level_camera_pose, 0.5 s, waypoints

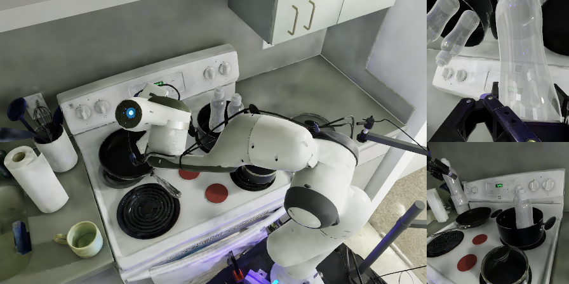R -180 819 811, 6 71 70, -95 27 -19, 66. Camera 1147, 0 76 65, 100 0 0
R455705453506571570405527481066

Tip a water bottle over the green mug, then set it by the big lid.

R439705437505573569420544459027
